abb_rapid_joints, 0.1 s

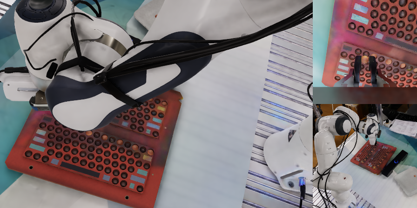R joints 28 28 -14 -115 12 141 117, 586 145 76, 0 2 -100, -92 -39 0, 14. Camera 385 415 733, 1 -50 -87, -93 -31 18
MoveAbsJ [27.8,27.9,-14.4,-115.4,11.9,141.5,117.0], vmax, fine, tool0;
g_MoveTo 14.1;

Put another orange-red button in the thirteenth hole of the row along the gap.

MoveAbsJ [28.1,31.0,-14.3,-113.0,11.4,141.8,117.8], vmax, fine, tool0;
g_MoveTo 10.5;
